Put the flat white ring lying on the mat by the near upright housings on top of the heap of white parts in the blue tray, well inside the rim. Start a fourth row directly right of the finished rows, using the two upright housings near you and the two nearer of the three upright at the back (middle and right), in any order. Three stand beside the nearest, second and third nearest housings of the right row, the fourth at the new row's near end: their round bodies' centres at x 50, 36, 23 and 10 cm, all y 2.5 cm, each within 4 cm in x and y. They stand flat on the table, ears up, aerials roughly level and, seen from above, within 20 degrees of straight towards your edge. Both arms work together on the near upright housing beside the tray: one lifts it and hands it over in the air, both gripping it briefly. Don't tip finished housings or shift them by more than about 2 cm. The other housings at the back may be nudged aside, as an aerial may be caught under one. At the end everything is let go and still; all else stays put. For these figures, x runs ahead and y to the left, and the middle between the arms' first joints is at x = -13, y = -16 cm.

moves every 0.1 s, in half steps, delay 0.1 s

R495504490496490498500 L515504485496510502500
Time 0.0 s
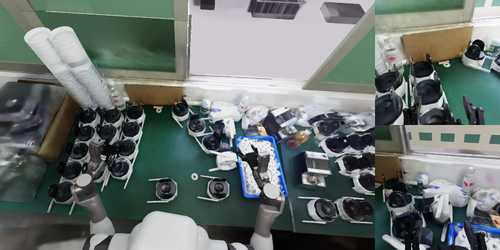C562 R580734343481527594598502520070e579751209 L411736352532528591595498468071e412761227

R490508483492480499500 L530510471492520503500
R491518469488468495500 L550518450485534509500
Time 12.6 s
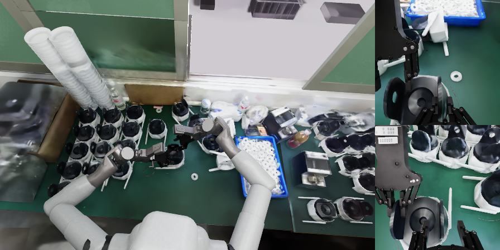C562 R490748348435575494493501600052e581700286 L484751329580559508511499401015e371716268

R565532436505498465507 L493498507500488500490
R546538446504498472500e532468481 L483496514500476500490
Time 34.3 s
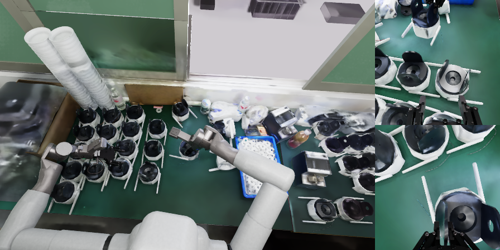C562 R500753338471595511536500593013e578662283 L421737328578562509511500401055e357691241

R477492394500446498490
R480482389500446498490
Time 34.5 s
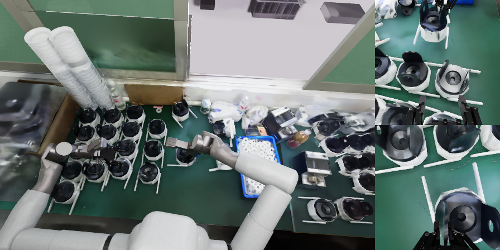C562 R498752327469595506517500599013e579659280 L421737328578562509511500401055e357691241

R482474381500444498490e522486478
R485468377500446500490e526490476
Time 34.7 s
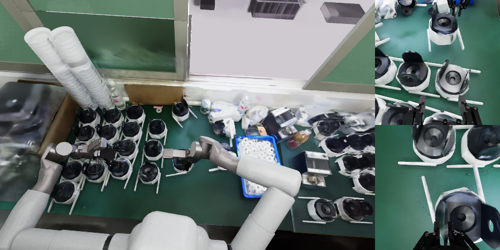C562 R496750315470595499497500600013e581657278 L421737328578562509511500401055e357691241

R479462371498446502490
R476466382500444500490
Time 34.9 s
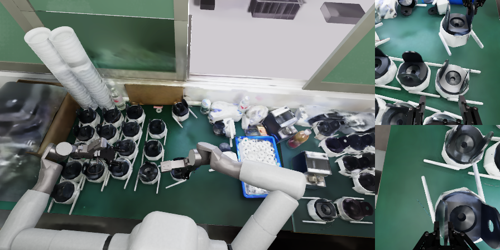C562 R494746302470595492477501597013e582655276 L421737328578562509511500401055e357691241

R471472394502444500490
R457488417502444500490e466498523
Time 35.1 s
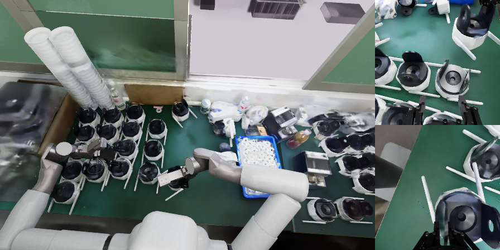C562 R491743291472595487458500591013e581653275 L421737328578562509511500401055e357691241

R444502437500444500490e443508541
R424520456498444500490
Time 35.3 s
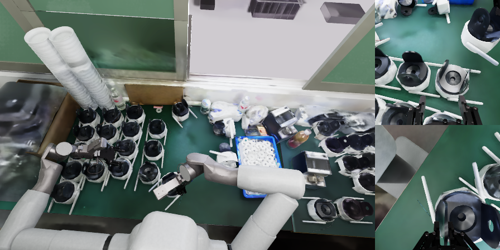C562 R486743285475595482441500580013e576653279 L421737328578562509511500401055e357691241

R415530473498444498490
R408534482498446498490
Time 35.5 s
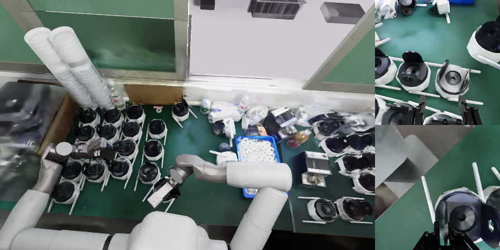C562 R479745283478595478429500570013e569654283 L421737328578562509511500401055e357691241

R406536486500446500490e382544550
R408550486500450500490e385558542
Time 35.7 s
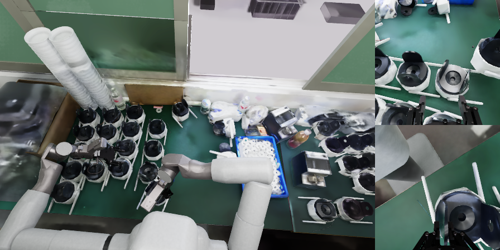C562 R468749282485596475414500550013e554658289 L421737328578562509511500401055e357691241

R410560482496454500490
R444576483496474500490
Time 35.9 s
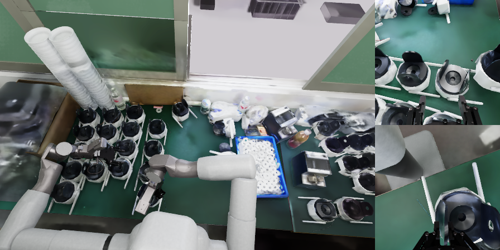C562 R459754280489595472406500535013e543663292 L421737328578562509511500401055e357691241

R477590488498492498490
R499572490
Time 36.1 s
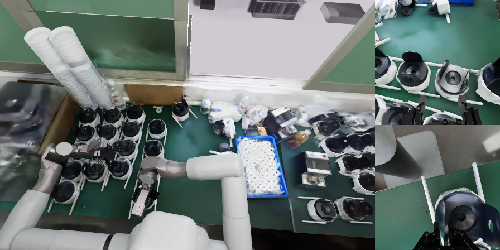C562 R456763280490595472405500532013e537668293 L421737328578562509511500401055e357691241

R499548492e499554514
R500524498500500500525e509540511
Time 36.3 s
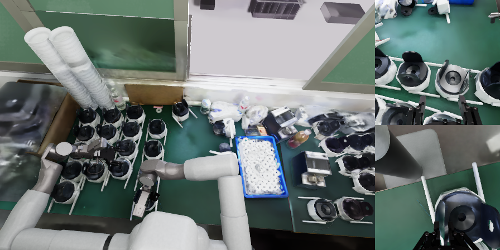C562 R456768280492596472405501531013e536672295 L421737328578562509511500401055e357691241

R497508492496502502525
R501504494498500500519
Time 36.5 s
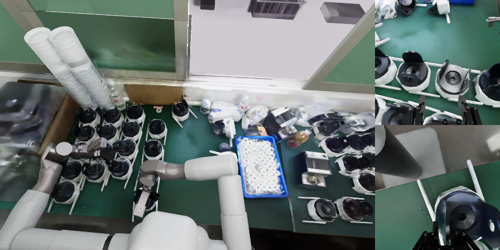C562 R456769279490595471405500531032e537674295 L421737328578562509511500401055e357691241

R502502496
hold
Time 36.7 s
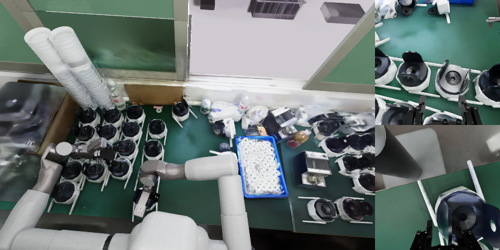C562 R456769279490595471405500531036e537675295 L421737328578562509511500401055e357691241

hold
hold
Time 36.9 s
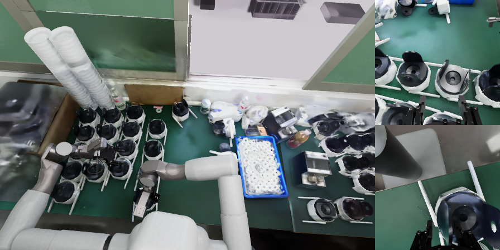C562 R456769279490595471405500531036e537675295 L421737328578562509511500401055e357691241

R502478504500506500512
R503456508500512500512
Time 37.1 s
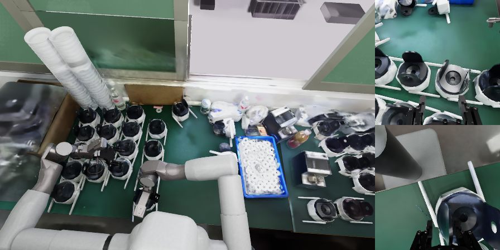C562 R456768278490595470406500533040e538674295 L421737328578562509511500401055e357691241

R516440541496528502516
R532438569490542505510
